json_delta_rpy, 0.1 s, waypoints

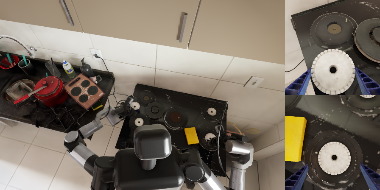R 179 -483 59, 52 7 -85, 13 -99 0, 95. L 495 47 43, 55 -55 -63, -71 -71 0, 81. Camera -141 22 1251, 52 -4 -85, -10 -99 -2

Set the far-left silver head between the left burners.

{"right": {"position": {"x": 0.2, "y": 0.1, "z": 0.0}, "rotation": {"roll": 0.1, "pitch": 0.0, "yaw": 0.2}, "grip": 0.93}, "left": {"position": {"x": -1.7, "y": 2.7, "z": 1.0}, "rotation": {"roll": 0.0, "pitch": -0.2, "yaw": 0.0}, "grip": 0.64}}
